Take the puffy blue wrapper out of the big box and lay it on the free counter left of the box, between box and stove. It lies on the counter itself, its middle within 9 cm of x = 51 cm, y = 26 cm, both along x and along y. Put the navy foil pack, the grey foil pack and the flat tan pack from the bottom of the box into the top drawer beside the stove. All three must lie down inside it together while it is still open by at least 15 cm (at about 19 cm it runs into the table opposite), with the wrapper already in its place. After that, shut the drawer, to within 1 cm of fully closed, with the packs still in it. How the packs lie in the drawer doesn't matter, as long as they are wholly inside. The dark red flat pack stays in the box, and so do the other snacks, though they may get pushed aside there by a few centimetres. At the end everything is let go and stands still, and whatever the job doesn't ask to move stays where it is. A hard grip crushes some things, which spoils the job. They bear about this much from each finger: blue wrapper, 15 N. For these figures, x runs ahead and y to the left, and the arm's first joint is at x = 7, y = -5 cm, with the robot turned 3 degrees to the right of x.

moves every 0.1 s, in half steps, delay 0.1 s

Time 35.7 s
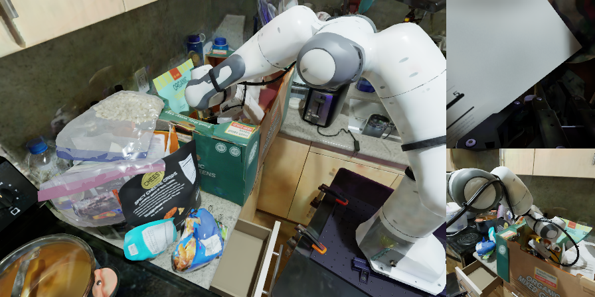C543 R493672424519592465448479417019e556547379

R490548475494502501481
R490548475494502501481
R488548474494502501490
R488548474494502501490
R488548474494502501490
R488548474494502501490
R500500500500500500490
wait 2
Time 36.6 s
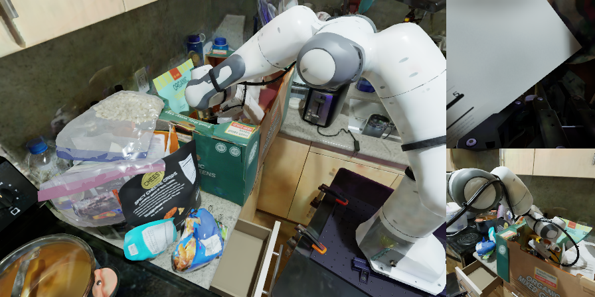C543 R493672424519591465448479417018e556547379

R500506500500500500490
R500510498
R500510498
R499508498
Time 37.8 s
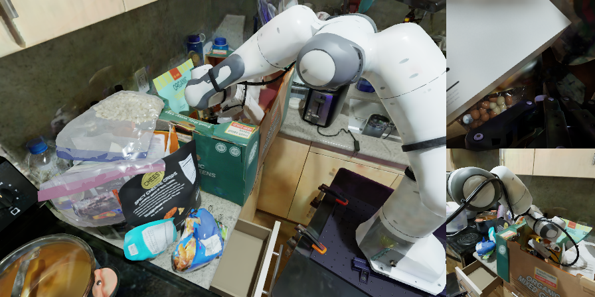C543 R494672424520591464448479417000e555547378

R494480501500500500529
R490468500500496502540
R488456499500494502540
R484442498499490504540
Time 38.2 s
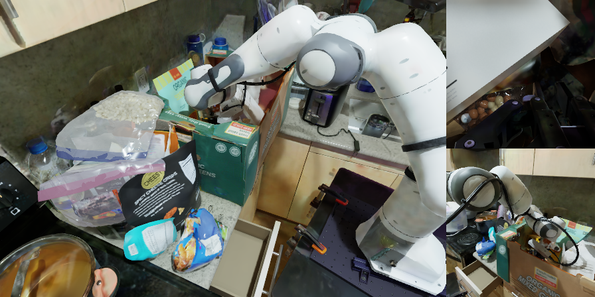C543 R493671423520591464449479417027e555547378

R482430498499486506540
R488434497499488504540
R495442497500492502537
R500454498500496500527
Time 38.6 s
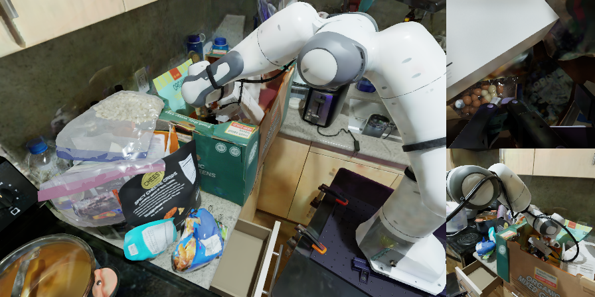C543 R491668423519592465453477414060e555546377

R504462499498496500518
R506466499499498498508
R506466499
R504470501
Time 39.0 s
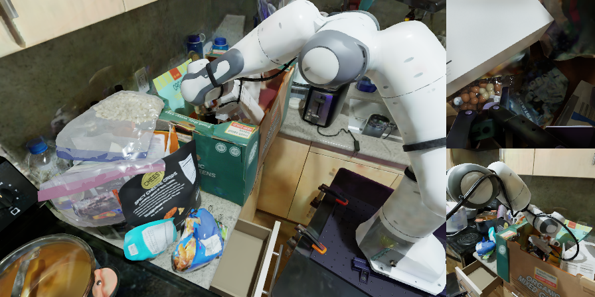C543 R490666423519592465455477414087e555545377

R503476503
R503488503
R503498503
R502504500
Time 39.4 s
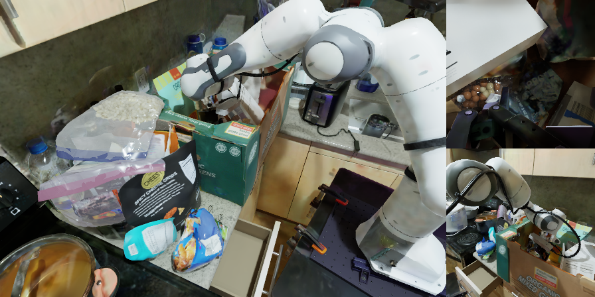C543 R491662423520592465456476413087e557543377

R500506498
R499506498
R499506498
R500506500
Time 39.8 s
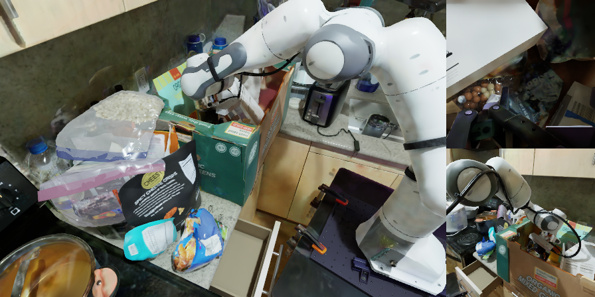C543 R491662423520592465455477414087e557543377

R500506500
R500506500
R500506500
R500504502
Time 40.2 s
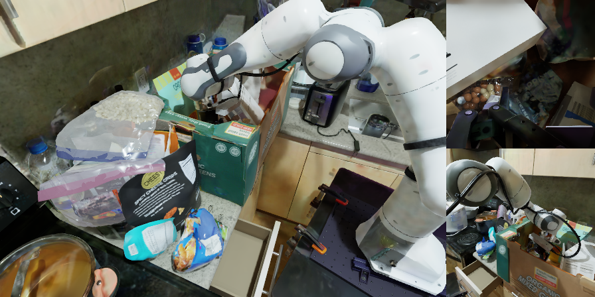C543 R491662423520592465455477414087e557543377

hold
hold
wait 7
R499518494499490506493
R502536484497480512493
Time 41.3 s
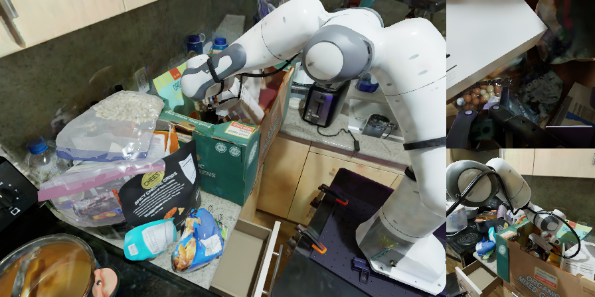C543 R491662423520591465455477414086e557543377

R503548478495474513492
R507554473495474513500
R507550479496482509500
R507544487496488507500
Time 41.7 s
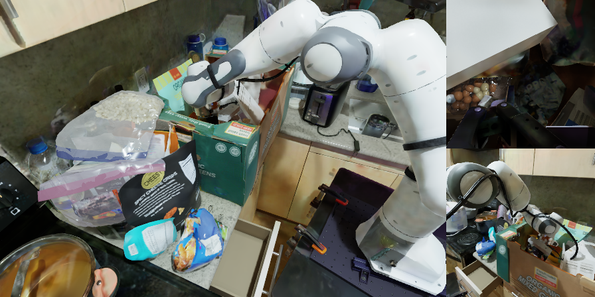C543 R491668420519592465464474411076e556544377

R508538492497492505500
R505536495497494505500
R505536495499496506500
R505538495499496506500
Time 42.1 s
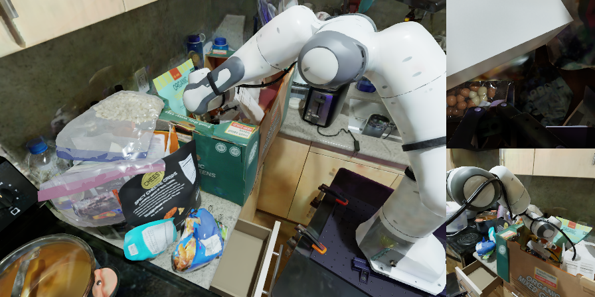C543 R492673420520592465466473410076e555546378

R505534495499496506500
R504532493497496505500
R502528490497496505500
R500522490497496505500
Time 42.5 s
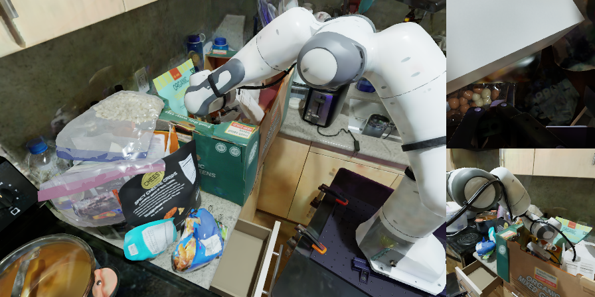C543 R492675420519592466466474410076e555547378

R498514491497496505500
R498506491497496505500
R498504493
R499502494
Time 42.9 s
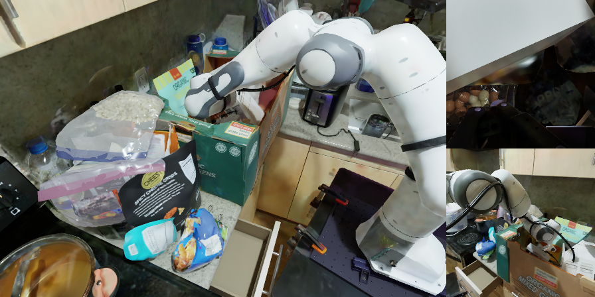C543 R492677419519592465468473409076e555548379

hold
hold
hold
hold
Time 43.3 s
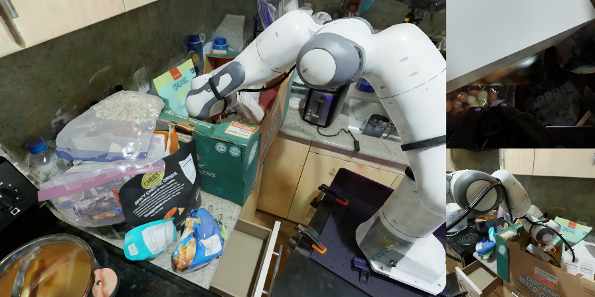C543 R492678419518592465469472409076e555548379

R498498500501512496500
R496500501502524490500
R493500502503534486500
R492502506504540483500
R492502508505542481494
R491504512505544479494
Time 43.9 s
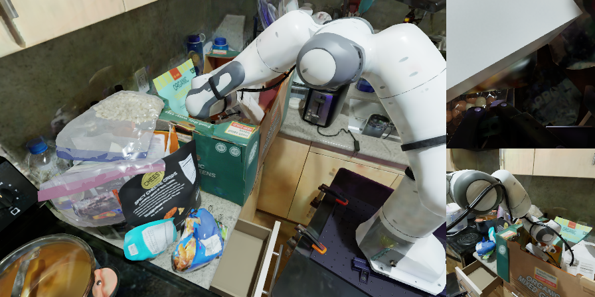C543 R492678419517592464456474414075e555548379

R491502510504532483500
R490504514503522486500
R492504515502512490500
R495504513502508490500
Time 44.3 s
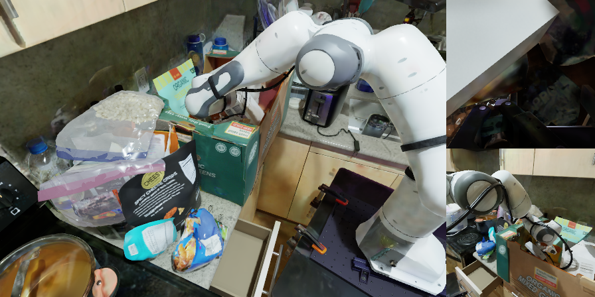C543 R491678419517591463444477420070e555548379

R495504513502508492500
R495502511502506492500
R495502511501504494460
R495502511501502496460
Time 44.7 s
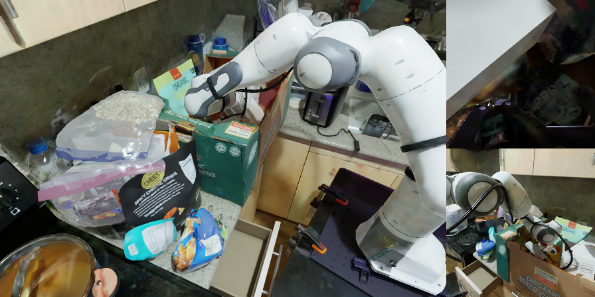C543 R491678419518591462442478421068e554549379

R497504512502502499460
R501506511502500499460
R501506511502500500460
R501506511502500500460
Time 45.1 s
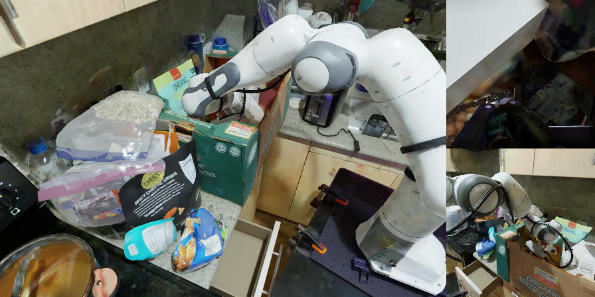C543 R490678419519590462441479422063e553550379

R501506511
R501506511
R501506511
R501506511
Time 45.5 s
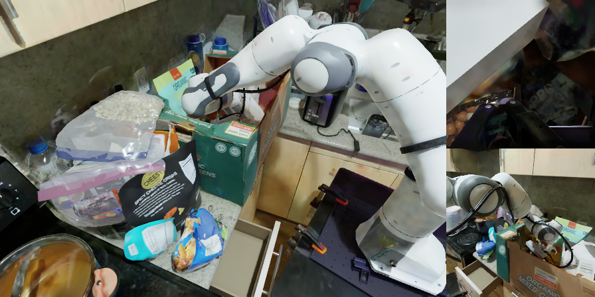C543 R490678419519590461441479422062e553551379

R501506511
R502506509
R502506509
R502506509
R502506509
R503480505
R504452501
R501398513507498504490
R499348520509492506490
R500294525513488507490
R504260526515484508490
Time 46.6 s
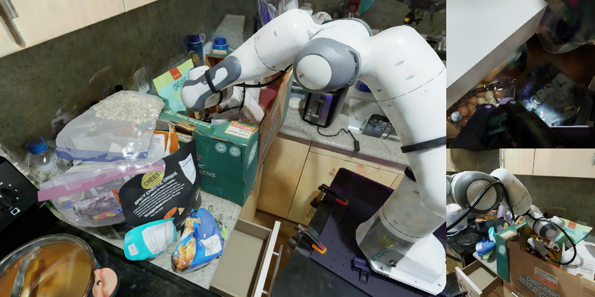C543 R489669423518592465441481421062e555547378

R518246517518484511490
R534246504520484511490
R547254493520486511490
R560262482522486510490
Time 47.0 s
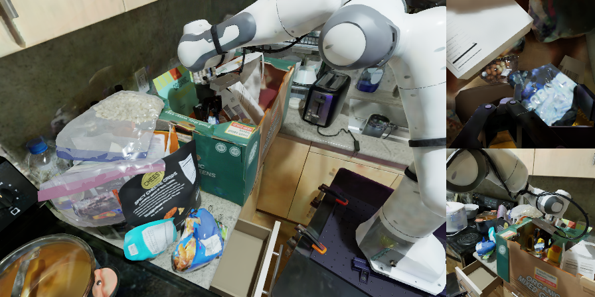C543 R486635431513596476446486417062e563533372

R582290459520486509490
R602318439518488509490
R638374400515490508490
R668418369513492505490
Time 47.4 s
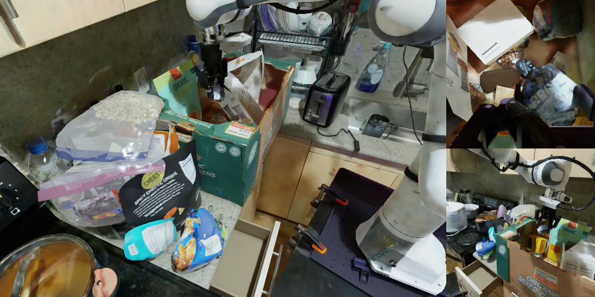C543 R492604432507599487449492414062e576518362

R696458340511494507490
R709484323513496507490
R711500313512498509490
R708510308514498512490
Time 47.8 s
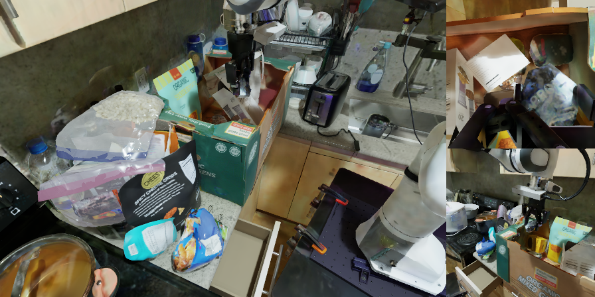C543 R513594417505599490449494414062e598507345

R664540304512498511490
R620566305512500511490
R553606303512500509490
R501634305509500506490
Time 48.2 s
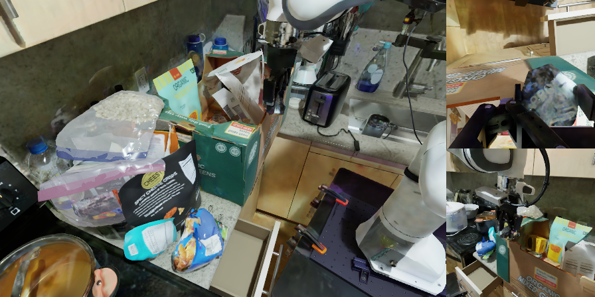C543 R533596393501600492448493415062e623505327

R467652308507500506490
R455660316503502503490
R452662326503502503490
R452660334501502502490
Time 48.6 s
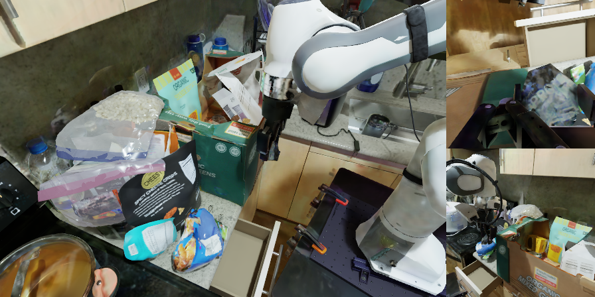C543 R525615365497600493447492416062e628507323

R458670354500502502490
R462680371498500501490
R474698403496498501490
R484712424492496500490
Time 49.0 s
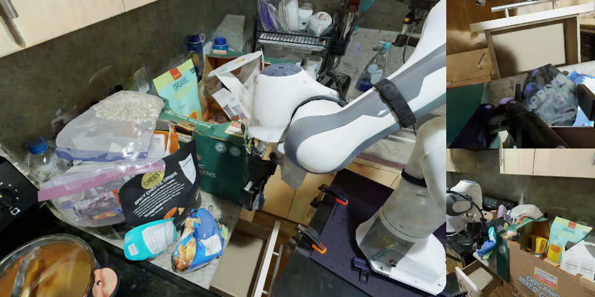C543 R515633344494600492446490416062e617505326

R492722442489494501490
R494728451489492501490
R494714457491490504490
R489698460491488504490
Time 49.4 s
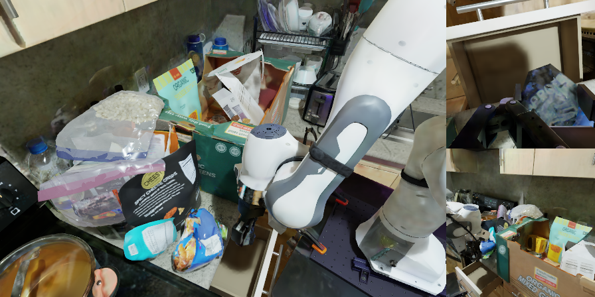C543 R510666334492599487445485418062e582510337

R488666466492488506490
R488636472492488508490
R487612476493490511490
R487594476495490513490
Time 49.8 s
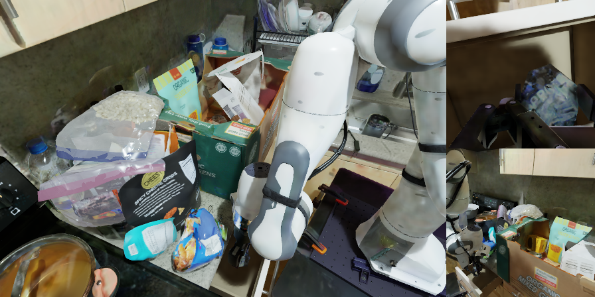C543 R508691330491598484446481418062e556528350

R483574477498488516490
R481560477500488518490
R477544478503488521490
R474534479503488521490
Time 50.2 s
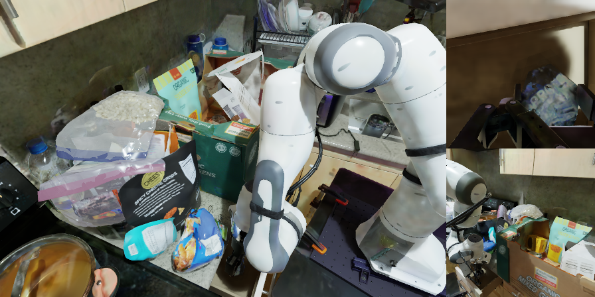C543 R505705329486598483447478418062e546544358

R472526481505488522490
R469522482505488522490
R478508482504488517490
R488502483501488513490
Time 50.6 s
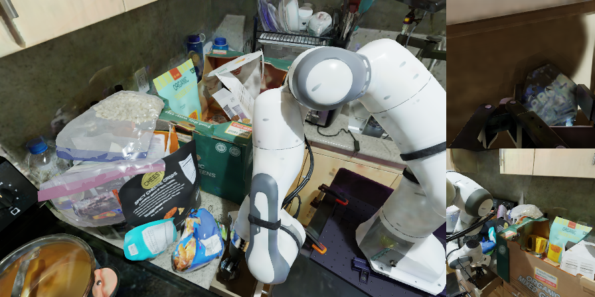C543 R501711329478597486449476417062e541554362

R494500482498488508514
R498498481499488506514
R498496481499488506514
R502492482499488506508
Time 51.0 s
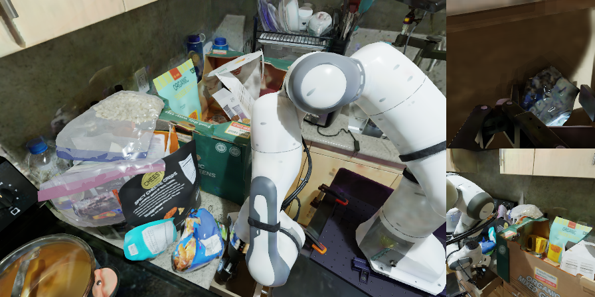C543 R499712329476596486450476417072e540556362

R503486486499490506500
R504482491499494504500
R507482498
R509484498
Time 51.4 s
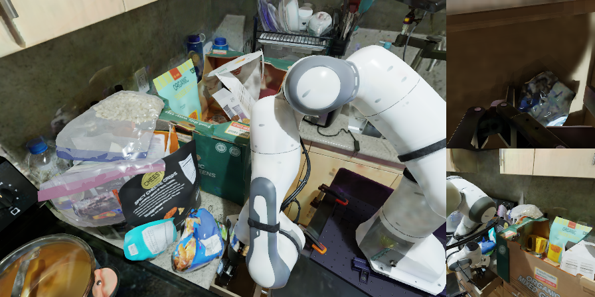C543 R499713327474595485454474415076e540559364

R508488500
R506490499
R503490503
R501492504
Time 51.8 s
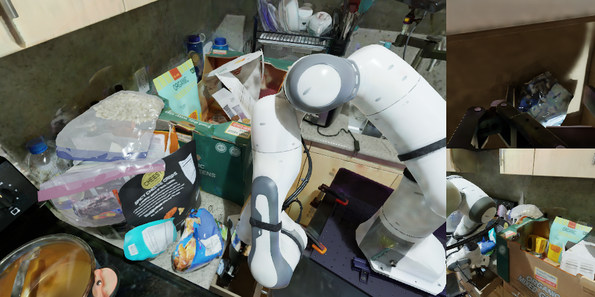C543 R500712326474595484455473415076e541558365

R499494504
hold
hold
R502504499
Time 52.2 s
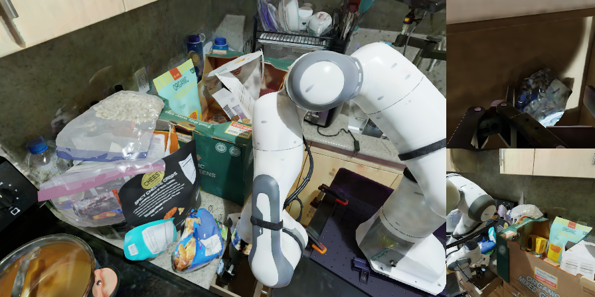C543 R499710327473595485456474414076e541557365

R502504499
R502504499
R502504499
R500504498
hold
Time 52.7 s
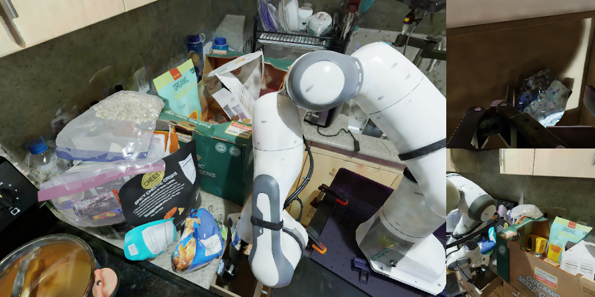C543 R500711327474595485455474415076e541557365

hold
hold
R497502503
R497500503
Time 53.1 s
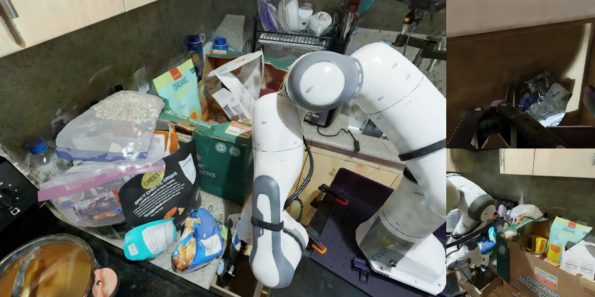C543 R500711327474595484455474415076e541557364

R495500503
R496500501
hold
hold
hold
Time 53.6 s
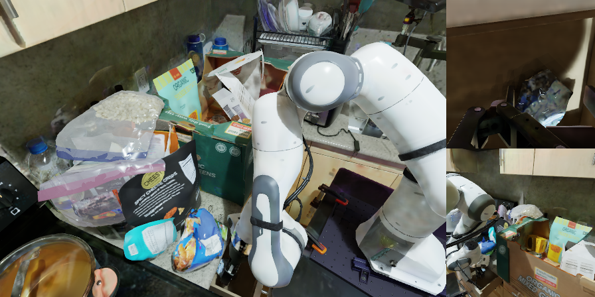C543 R500711327474595485455474415076e541556364

hold
R516464502499500489500
R532428506495500478500
R542382514496500474500
R550344523498500475500
R558312533505502481500
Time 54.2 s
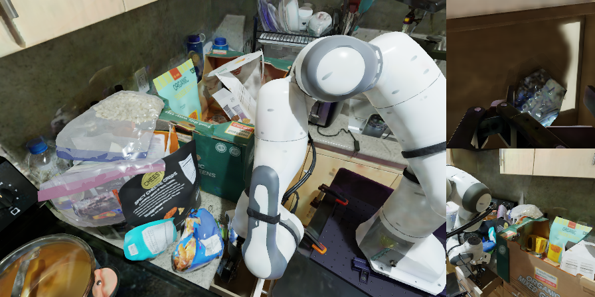C543 R502704327483597481452475416076e546545359

R566296541510504486500
R571288544513504491500
R575284547512506493500
R576286550512506493500
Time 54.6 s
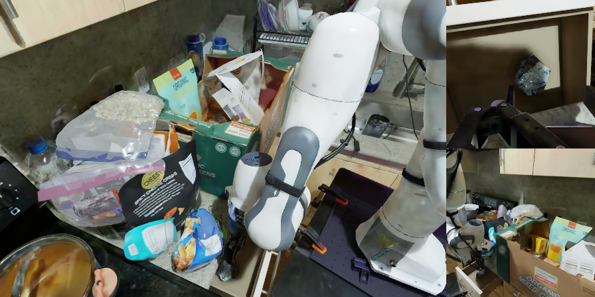C543 R506678331490598482449480416076e567519345

R575292556514506493500
R577304573516504494500
R580318586516502496500
R582338611516500496495
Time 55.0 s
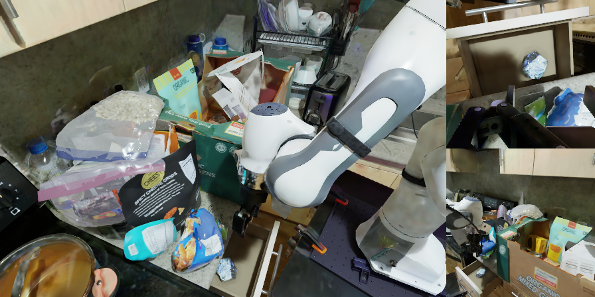C543 R512647337494599486447485417076e601505331

R583354632516500496495
R581370648514498493493
R580378654514494493500
R572380658512492493493
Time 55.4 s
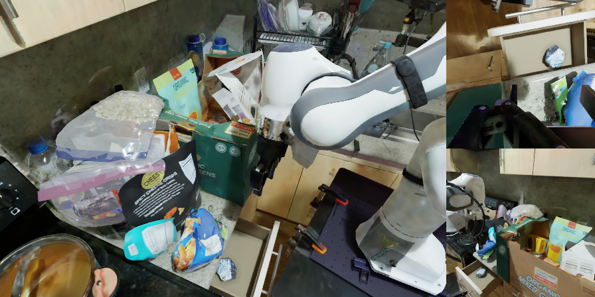C543 R523624354496600491445491417069e625506320

R566380658512490493500
R556384658510490492493
R546390658508488492500
R511410657504488491495
